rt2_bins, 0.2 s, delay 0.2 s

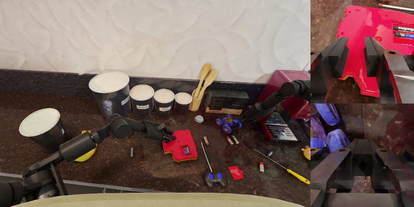R 668 -510 39, 30 2 -95, 5 -100 0, 0. L 575 -88 47, 24 -73 -64, -95 -31 0, 22. Base. Camera 115 1 710, 73 0 -68, 0 -100 0

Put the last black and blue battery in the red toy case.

0 126 130 128 128 128 128 255 128 128 128 128 128 128 186 128 128 128
